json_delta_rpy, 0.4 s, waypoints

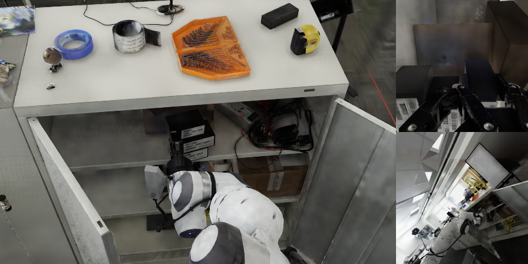R 812 382 -195, 86 50 0, 1 -2 100, 43. Camera -28 6 855, 63 22 -75, 34 -94 0

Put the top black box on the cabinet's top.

{"arm": {"position": {"x": -4.1, "y": -3.9, "z": 10.8}, "rotation": {"roll": -1.5, "pitch": -0.4, "yaw": 0.1}, "grip": 0.04}}
